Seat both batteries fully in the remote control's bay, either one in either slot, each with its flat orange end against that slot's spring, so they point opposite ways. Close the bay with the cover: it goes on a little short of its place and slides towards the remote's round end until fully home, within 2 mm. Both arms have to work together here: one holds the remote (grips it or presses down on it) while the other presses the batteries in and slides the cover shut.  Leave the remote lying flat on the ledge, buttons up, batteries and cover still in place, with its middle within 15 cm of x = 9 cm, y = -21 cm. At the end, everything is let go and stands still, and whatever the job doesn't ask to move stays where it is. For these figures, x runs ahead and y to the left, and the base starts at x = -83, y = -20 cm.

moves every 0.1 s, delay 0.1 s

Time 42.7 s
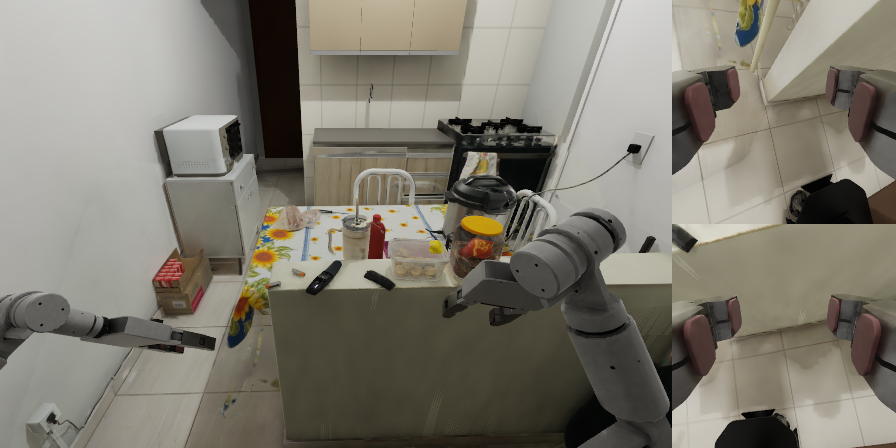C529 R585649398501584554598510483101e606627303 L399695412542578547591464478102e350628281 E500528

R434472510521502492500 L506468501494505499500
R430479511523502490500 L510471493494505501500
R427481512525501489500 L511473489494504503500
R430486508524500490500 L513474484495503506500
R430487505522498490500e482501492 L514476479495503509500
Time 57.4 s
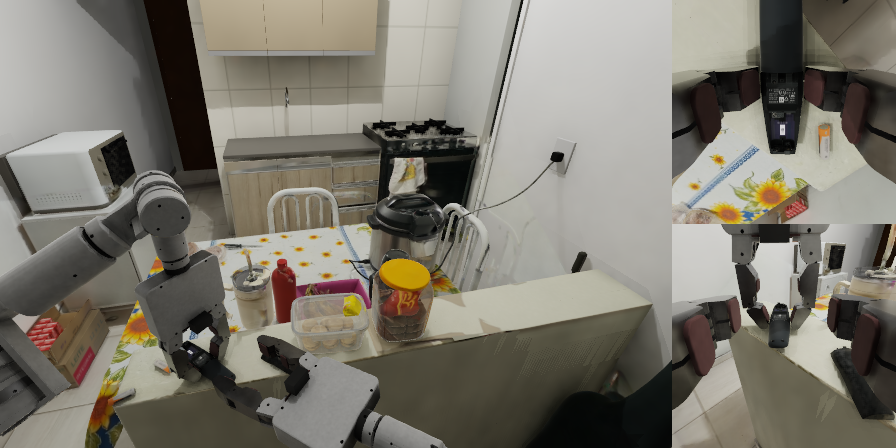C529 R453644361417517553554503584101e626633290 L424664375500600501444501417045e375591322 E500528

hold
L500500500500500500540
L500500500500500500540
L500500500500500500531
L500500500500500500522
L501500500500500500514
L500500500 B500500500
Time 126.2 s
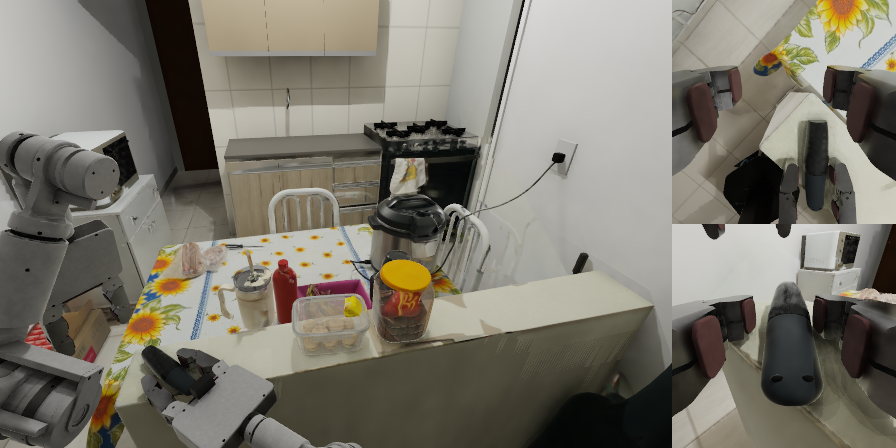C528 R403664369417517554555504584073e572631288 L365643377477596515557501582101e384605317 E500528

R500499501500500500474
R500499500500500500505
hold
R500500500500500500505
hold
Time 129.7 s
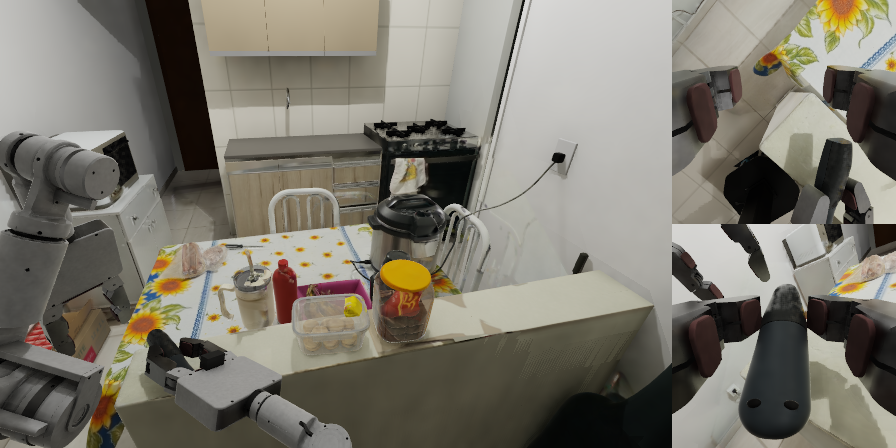C529 R407649373417516554553555565046e576634286 L365641379477596515557501582101e384604319 E500528

R508493505463507525500
R508495505463507525500
R509497505463507524500
R508498504463506525500
R508500505464507525500e491508477
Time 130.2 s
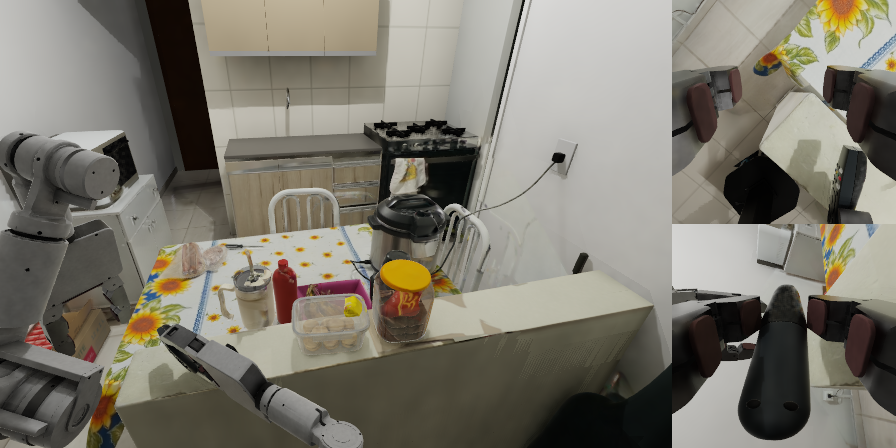C529 R412646376417515554518598500046e575639276 L365641379477596515557501582101e384604319 E500528

R509499507464507525500
R507500504463506525500
R508501504463506525500
R508503505464506525500
R508504505464506524500
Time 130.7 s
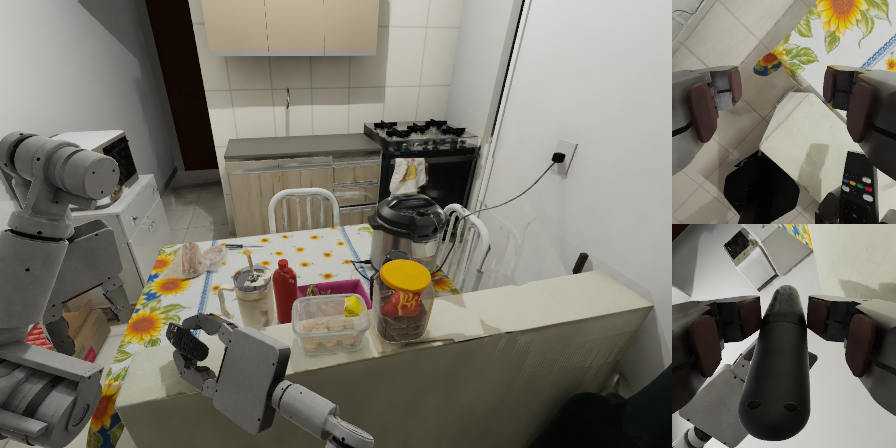C528 R415648377417513554470571437046e571644266 L365643377477596515557501582101e384605317 E500528

R507504505465506523500
R507506505466505523500
R506510504474504518500
R505512503480504514500
R503516501489502508500
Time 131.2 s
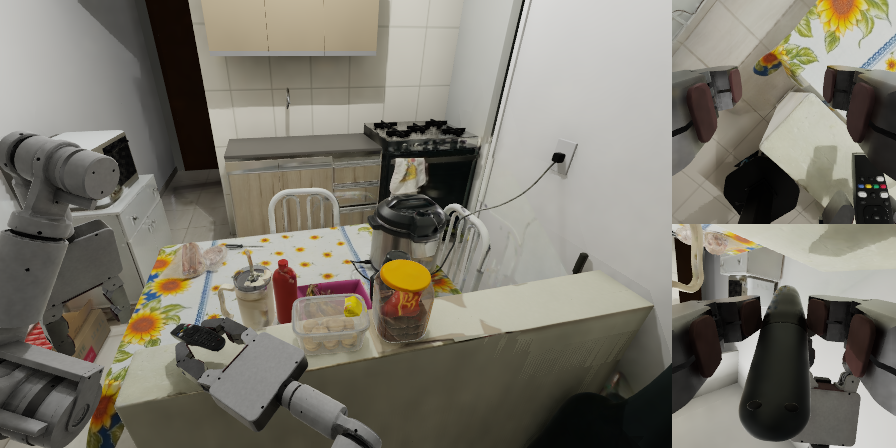C529 R420649381417512554446506416046e571643264 L365641379477596515557501582101e384604319 E500528

R501519500496500503500
R500520500
R500518501
R501515501
R500512500
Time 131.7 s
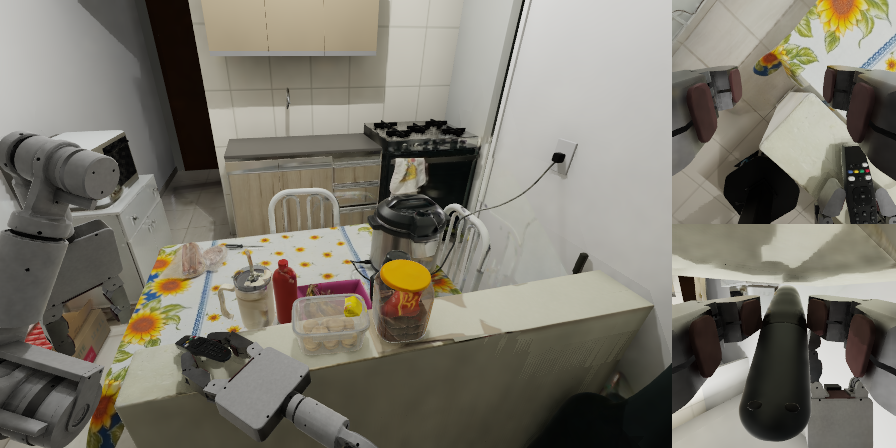C528 R419661379417512554446496416046e570646261 L365643377477596515557501582101e384605317 E500528

R500509500
R500506500e500510500
R499503500e500510499
R499503500
hold
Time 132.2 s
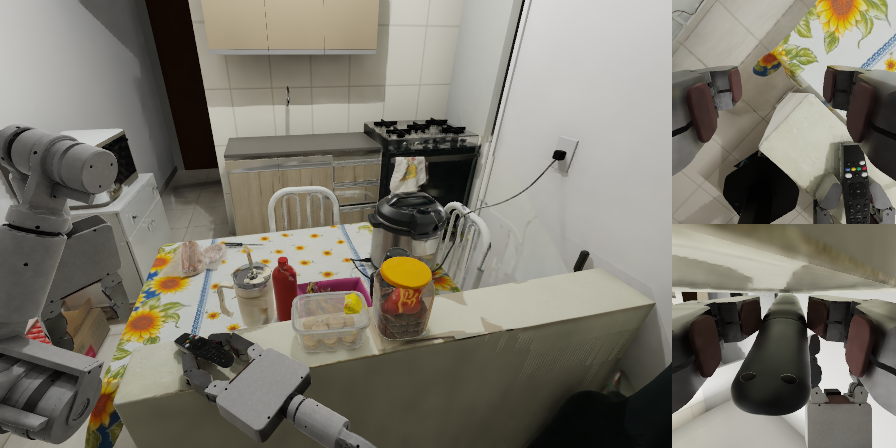C529 R421662385416512554446496416046e571645267 L366641383477596515557501582101e385604323 E500528

L500498499
L500498499
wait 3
R500500500500500500540
R500500500500500500540
R500499500500500500531
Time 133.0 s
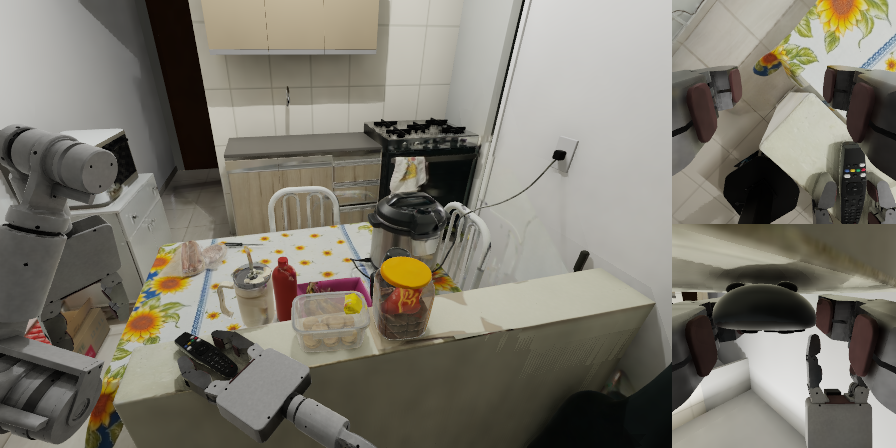C529 R421662385416512554446496416078e571645267 L366641382477596515557501582101e385604323 E500528

R500499500500500500519
R500496500500500500506
R500494500
R505490496
R511488493
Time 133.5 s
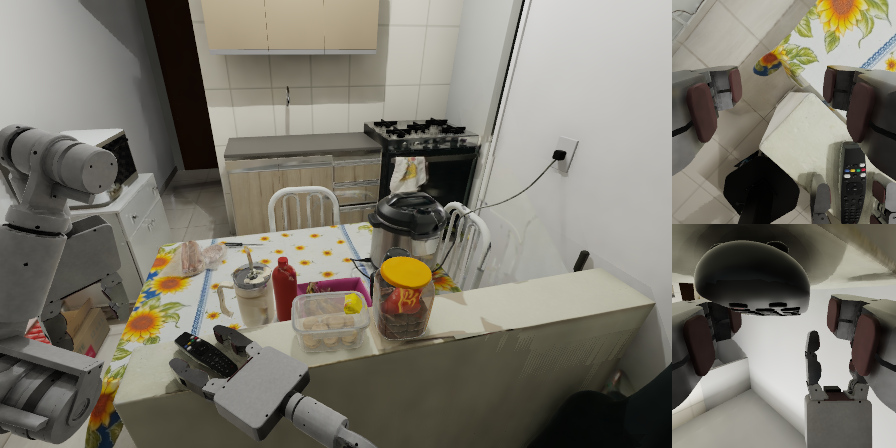C529 R421659384416511554446496416101e573646267 L366641382477596515557501582101e385604323 E500528

R519485488
R525481485
R531485482
R533484479
R531487481
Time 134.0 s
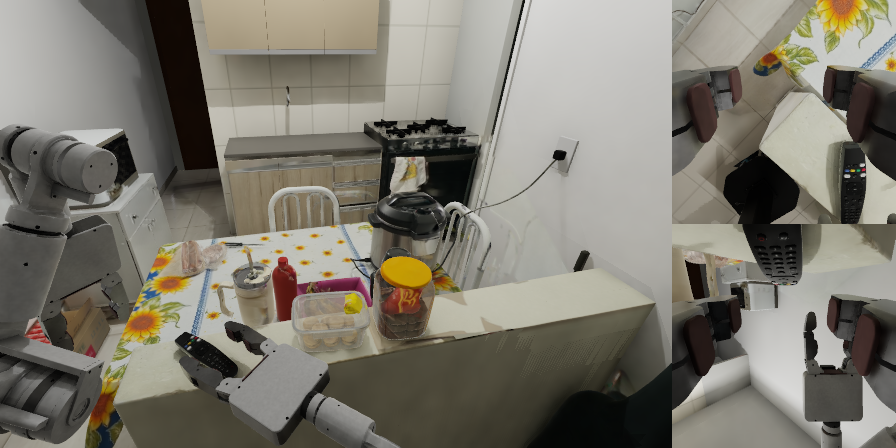C529 R429649376416511554446497416101e583651264 L363641382477596515558501582101e382604322 E500528

R527490483
R515497491
R504500497
hold
hold
